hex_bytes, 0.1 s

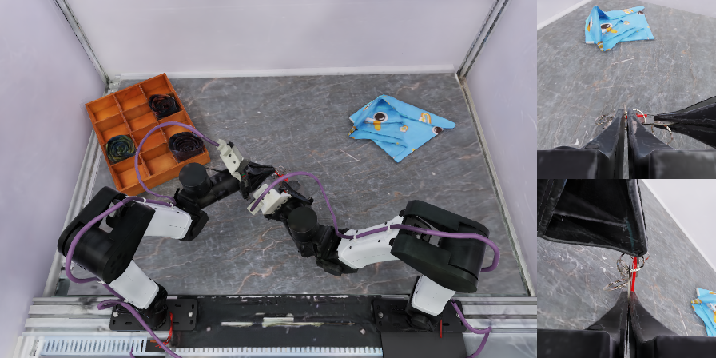R 5 833 444, -41 15 90, 69 -59 42, 2. L -28 804 474, 87 -1 49, 49 -1 -87, 2. Camera 955, -3 87 49, 100 4 0

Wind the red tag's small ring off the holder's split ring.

7E08087FC7F77FE7D3FFF800816808800800800FFF
